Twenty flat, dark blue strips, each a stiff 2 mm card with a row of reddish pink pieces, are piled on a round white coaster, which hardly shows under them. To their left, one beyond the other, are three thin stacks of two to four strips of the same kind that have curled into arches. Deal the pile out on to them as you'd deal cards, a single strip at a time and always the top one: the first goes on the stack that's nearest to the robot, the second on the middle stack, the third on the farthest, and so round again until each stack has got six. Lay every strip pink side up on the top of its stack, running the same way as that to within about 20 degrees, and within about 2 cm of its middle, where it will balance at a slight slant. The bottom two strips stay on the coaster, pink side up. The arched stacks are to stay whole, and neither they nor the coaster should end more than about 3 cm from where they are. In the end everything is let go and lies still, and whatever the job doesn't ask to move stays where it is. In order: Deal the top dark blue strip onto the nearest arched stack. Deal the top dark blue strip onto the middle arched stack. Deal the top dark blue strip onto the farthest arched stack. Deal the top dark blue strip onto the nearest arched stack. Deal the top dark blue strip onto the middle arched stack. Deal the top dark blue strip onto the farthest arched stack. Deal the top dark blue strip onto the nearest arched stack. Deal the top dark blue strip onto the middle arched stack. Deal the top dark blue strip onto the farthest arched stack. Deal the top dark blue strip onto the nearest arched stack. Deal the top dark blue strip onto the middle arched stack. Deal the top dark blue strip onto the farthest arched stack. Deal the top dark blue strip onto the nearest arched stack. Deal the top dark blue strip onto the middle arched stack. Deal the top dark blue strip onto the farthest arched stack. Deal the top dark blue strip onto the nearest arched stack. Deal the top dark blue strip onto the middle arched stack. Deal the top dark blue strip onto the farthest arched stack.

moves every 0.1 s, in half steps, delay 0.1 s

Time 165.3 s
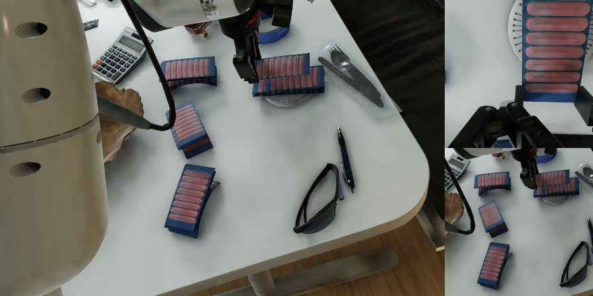C551 R475669421501600502488502401056e468530327

R490500482
R490500482
R492500483
R493498486
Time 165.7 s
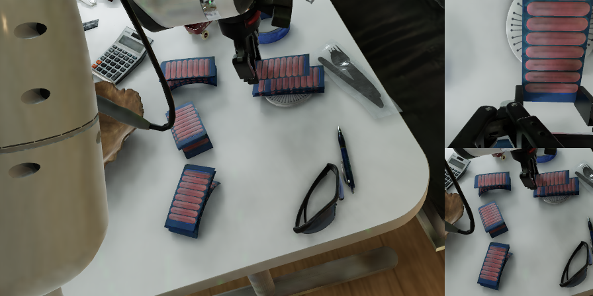C551 R475669420501600501488501401056e468530327

R495496489
R496496495
hold
hold
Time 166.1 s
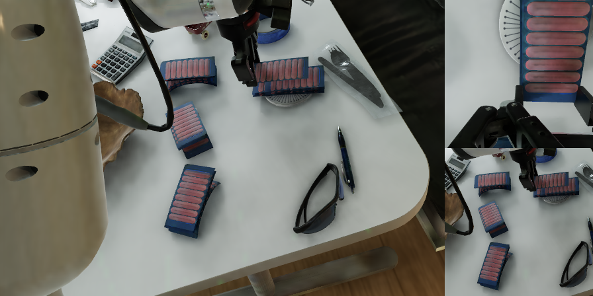C551 R474668418500600500488500401056e468529326

hold
hold
hold
R493496488500492500490
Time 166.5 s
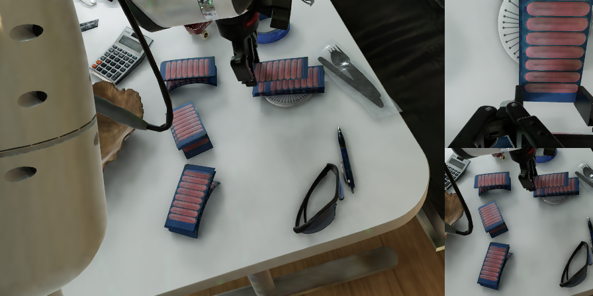C551 R474668418500600500487500401056e468529326

R487488472501484498490
R476478449502472497490
R470470430503462495490
R477470437506464494490
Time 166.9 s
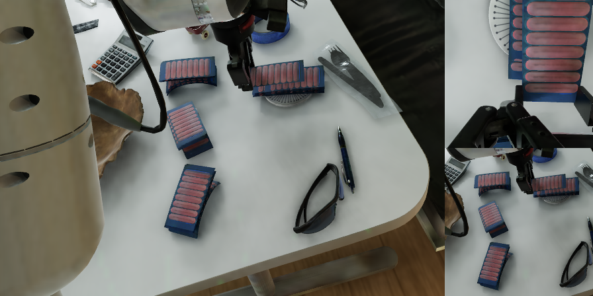C551 R471667414499600499494499400056e467527324

R477474430507460493490
R476478424507456493490
R481484435507460493490
R478488428507458493490
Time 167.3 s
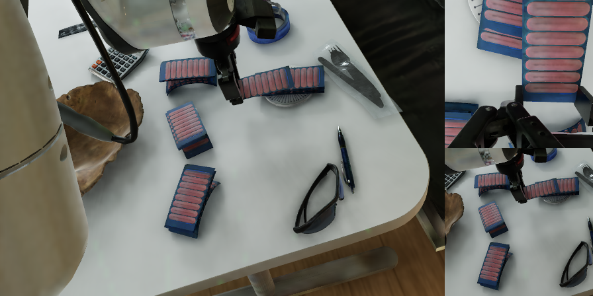C551 R466664403501600500511499401056e465520318

R476490427508454491490
R480492439507460493490
R476490434509458494490
R474490430509454494490
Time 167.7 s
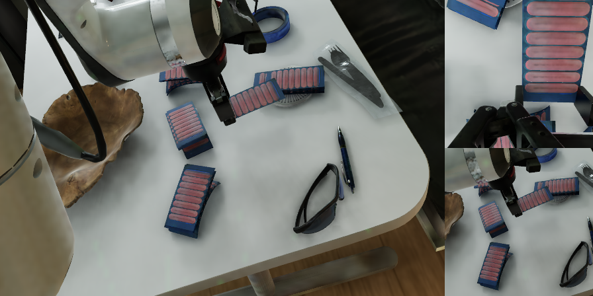C551 R461664392503600501529500404056e463515312

R479490441509460494490
R475488436509458494490
R472488434509454494490
R476486446509460494490
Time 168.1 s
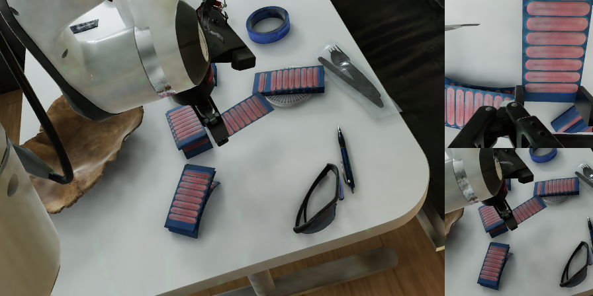C551 R456664381504600502547500412056e460511307

R475486440511458495490
R472486436511454495490
R475486447511460495490
R472486441511458495490
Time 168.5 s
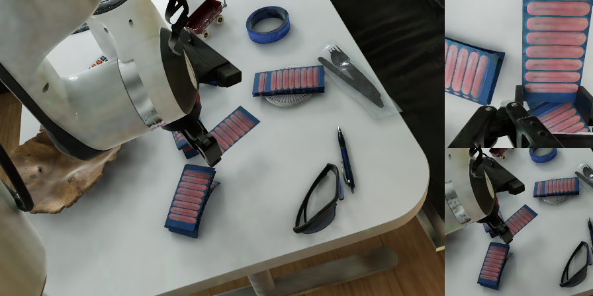C551 R452665370505600504562500422056e457508301

R468486439511454495490
R471486450511460495490
R466486446509458497490
R461486443511454495490
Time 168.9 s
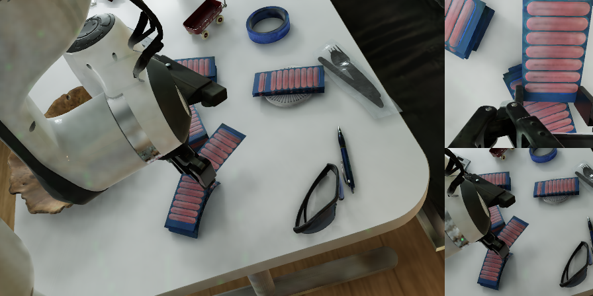C551 R448665360506600507576500434056e455506296

R464486453509460497490
R466496454509462497490
R468502462510466499490
R470506469510468499490
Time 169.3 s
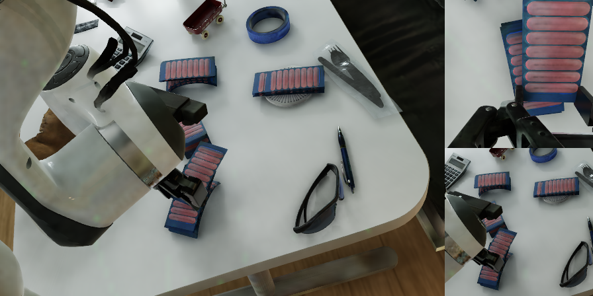C551 R444665350507599509587498451056e453504293

R473508475508476503490
R475516491505482503490
R476522504504488505490
R480526513504490505490
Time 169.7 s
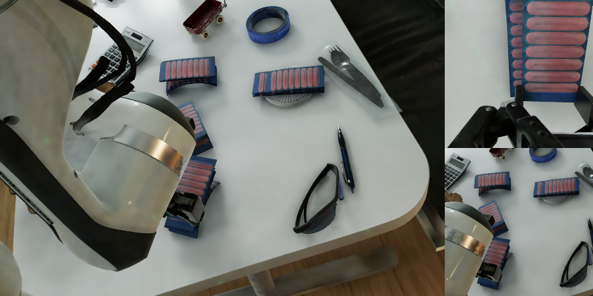C551 R442666343508599512592497462056e454504293

R481528521503492507490
R483530522503494507490
R483530522501494506490
R484528521501494506490
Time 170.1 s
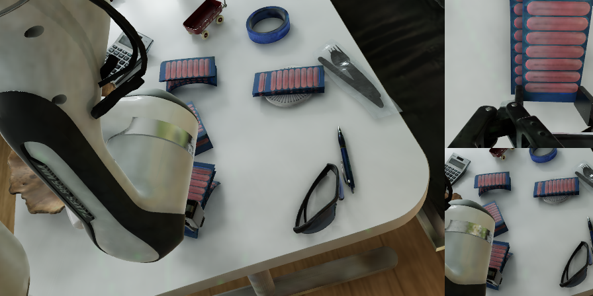C551 R441669343508599514593497464056e455506297

R487522520501494506490
R489518521501496506490
R490512519
R491510518
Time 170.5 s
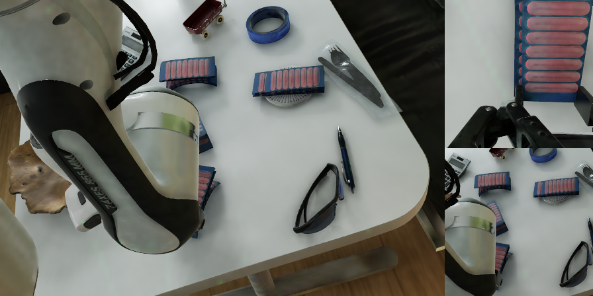C551 R441671343507599514594498465056e456508301

R491508518
R491508518
R490506515501496503514
R490506508499498504514
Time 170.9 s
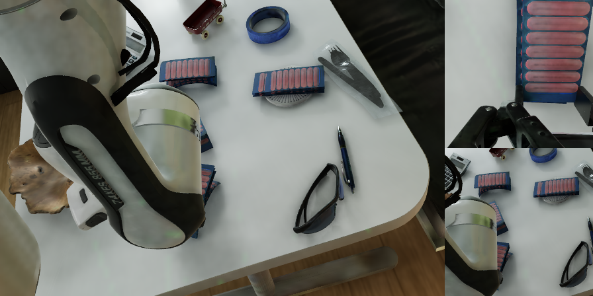C551 R440672344507599514594498465056e456509303

R492504504499498504514
R497500501501500503505
hold
hold
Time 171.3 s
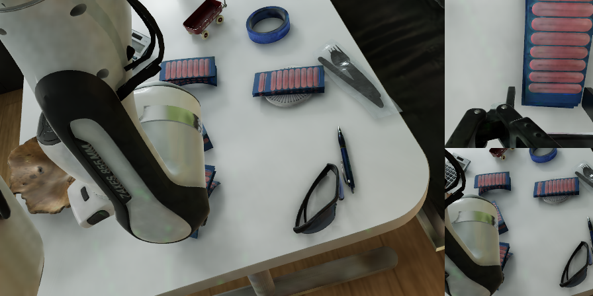C551 R439673345505599514594500466070e457510305

hold
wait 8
R501480498
R502466497500504500500
R520452513497516501500
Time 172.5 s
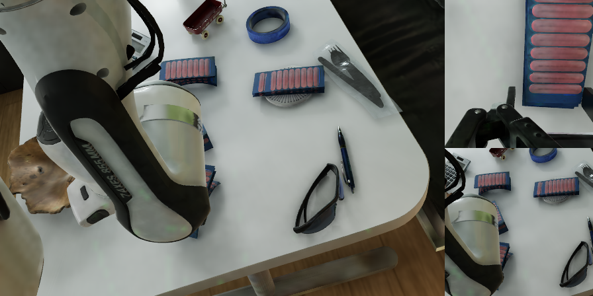C551 R439672346505599514594501465070e456509303

R542442527497526501500
R562452543497532501500e487470429
R579464552496536502500e495480453
R581478548494534501500
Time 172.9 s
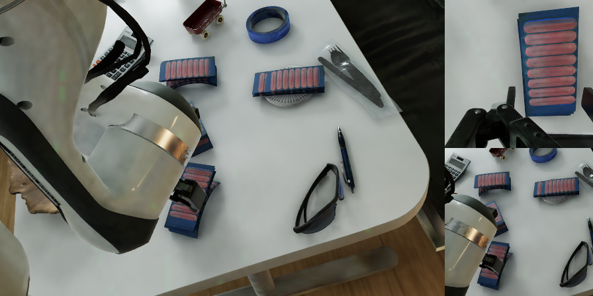C551 R442666352504599514589502454070e455506297

R582494547493534500500
R576504545492534502500
R563508546492530502500
R560514554491530503500
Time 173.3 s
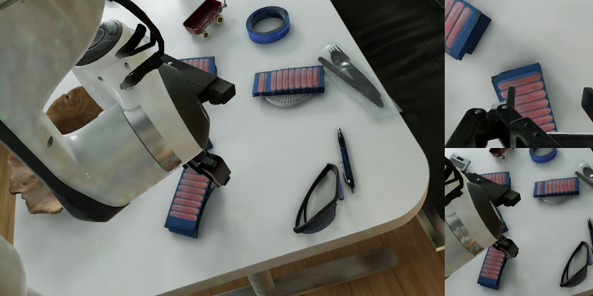C551 R454662361506599514578504438070e456505294

R557520559488532507500
R551524557488530507500
R551526560487530508500
R550528562487532508500
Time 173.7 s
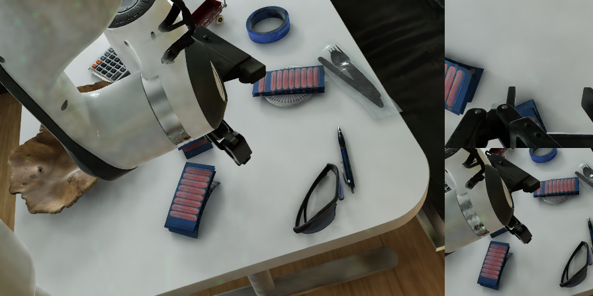C551 R465661370508599513566505425070e459506296

R545528558487530508500
R546528561489532510500
R549528563488536511500
R547528560488536511500
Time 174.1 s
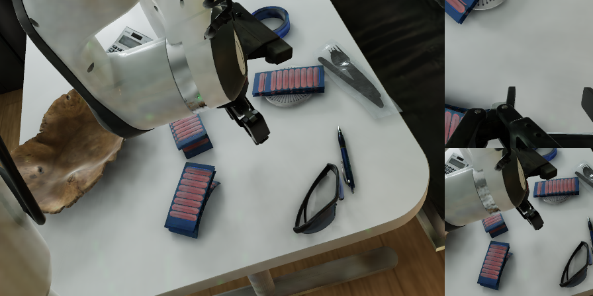C551 R474660380508599511554505416070e463509301

R549530561488536511500
R549530563488538511500
R545532558488536511500
R546532561488536511500
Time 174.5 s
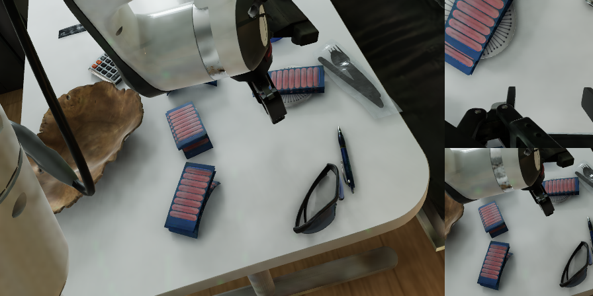C551 R483660390507599508538505408070e468512306

R547534564490538512500
R544534560490536512500
R545536563490536512500
R545538566490538512500
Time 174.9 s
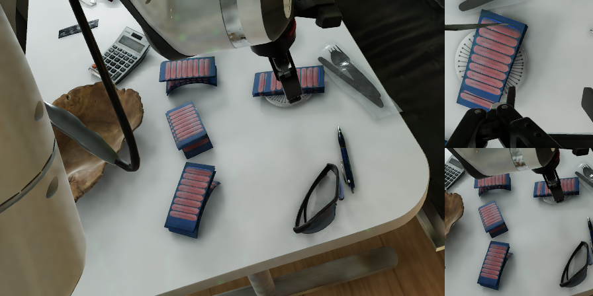C551 R493660399507600506521505402070e472517311

R540538562490536512500
R534550558490534512500
R525560550488532514500
R518566543490528512500
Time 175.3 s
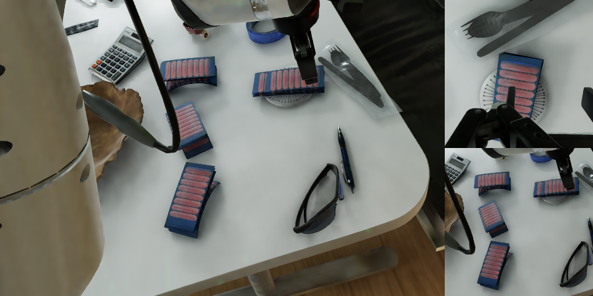C551 R502660408506600505503505400070e476522316

R510566535490524512500
R498558525491516511500
R488556514491512511500
R481554507491508511500
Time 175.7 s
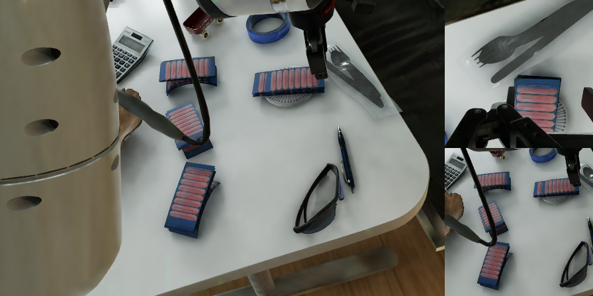C551 R507665414504600504492504400070e479528321

R480554501491506511500
R479554498492506509500
R479552498492506509500
R479552498492506509500
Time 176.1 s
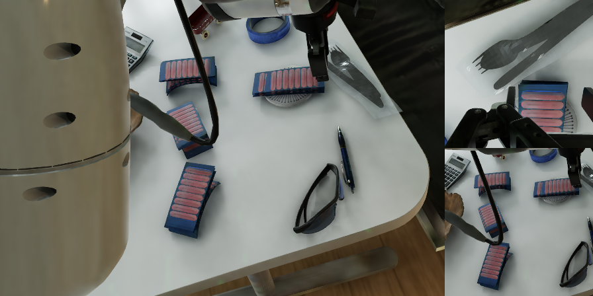C551 R507668415504600503490504401070e480531323

R480552501493504507500
R479546498493504507500
R479542498493502507500
R479536498493502507500
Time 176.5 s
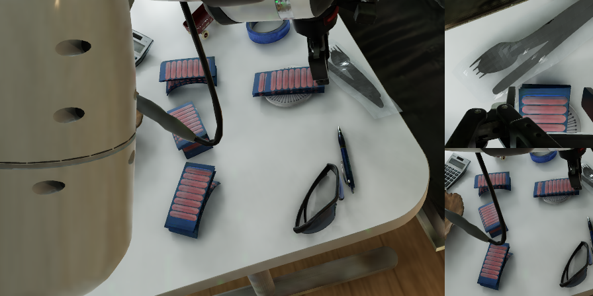C551 R507671415503600503488503401070e480532324

R479534498493502507500
R481534497493502507500
R479534496493502507500
R482530495494500506500
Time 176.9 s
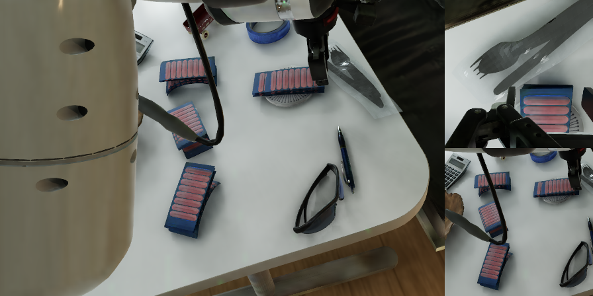C551 R507672415502600502488502401070e480533325

R488520497497500505500
R494508498
hold
R504494498
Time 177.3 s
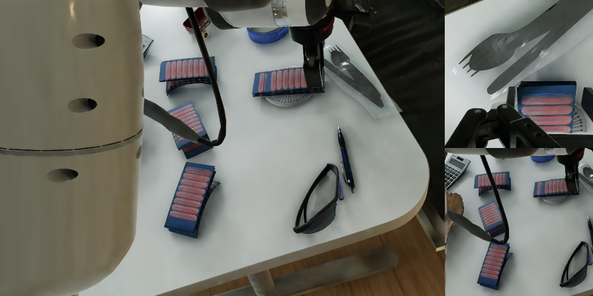C551 R504676415500600500486500401070e480536327

R504494498
R501496496
R501496496
R498496496
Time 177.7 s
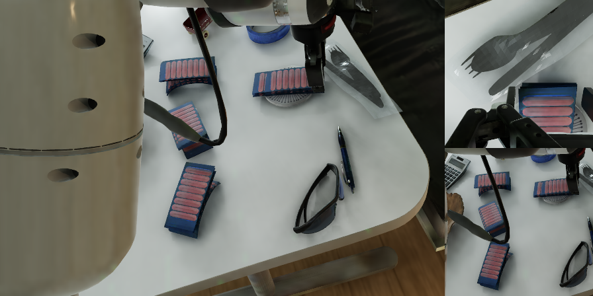C551 R505675415500600500487500401070e480536327

R498496496
R498496496
R498496496
R498496496
R498498496500496500493
R498498496500492500493
R498498496500494500477
R498498496500496500483
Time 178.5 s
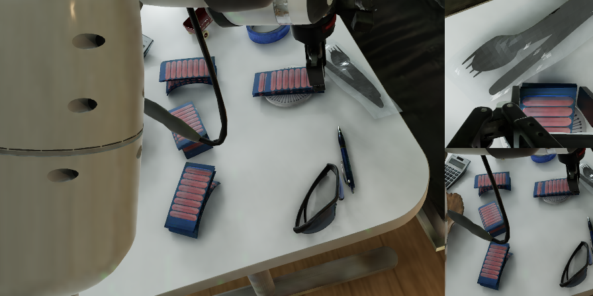C551 R505675415500600500489500401061e480536327

R498498496500498500485
R496500495500498500489
R496492495500498500489
R496484495500498500489
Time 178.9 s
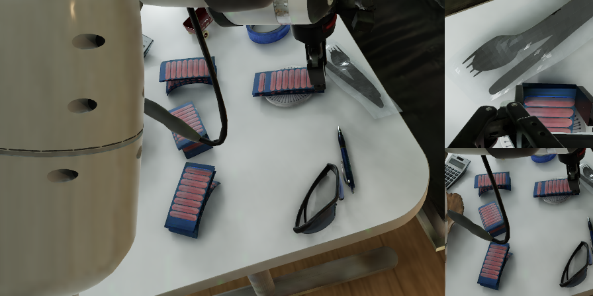C551 R505675415500600500490500401056e480535327

R499470497
R499460497
R499462497
R498470496
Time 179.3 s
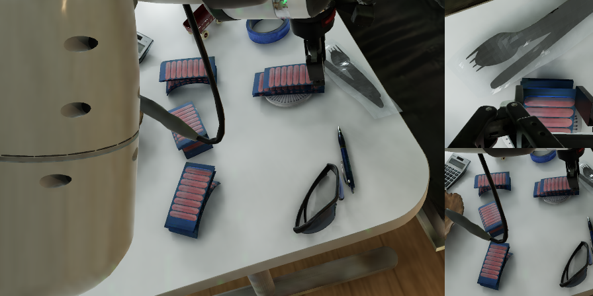C551 R505671415500600500491500400056e480534325

R498484496
R498494496
R498500496
R498502496
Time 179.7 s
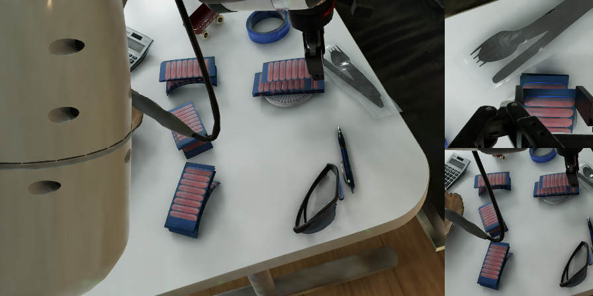C551 R505668415500600500491500400056e479532324

hold
hold
hold
hold
